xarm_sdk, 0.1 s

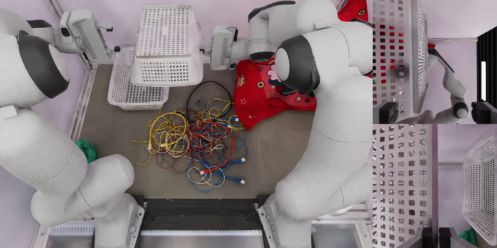R 566 -14 280, -1 100 0, 0 0 -100, 6. L 478 289 415, 0 -100 1, -1 1 100, 76. Camera -159 29 961, 49 2 -87, 0 -100 -3
right.set_servo_cartesian([565.6, -14.1, 279.9, -90.0, 0.2, 0.7])
right.set_gripper_position(66)
left.set_servo_cartesian([478.2, 289.3, 415.3, 89.7, -0.6, -0.2])
left.set_gripper_position(830)

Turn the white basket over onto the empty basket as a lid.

right.set_servo_cartesian([578.5, 24.1, 247.4, -90.0, 0.0, 0.4])
right.set_gripper_position(0)
left.set_servo_cartesian([455.0, 293.9, 441.6, 89.6, -0.2, -0.1])
left.set_gripper_position(849)
